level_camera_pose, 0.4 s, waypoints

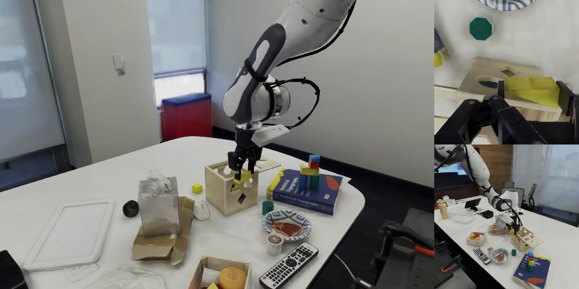R 79 438 853, -4 100 4, -73 -1 -68, 59. Camera 599, -1 36 93, 100 2 0
R520610463496600504427499432059

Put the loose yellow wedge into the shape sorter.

R513601478500600500418500443019
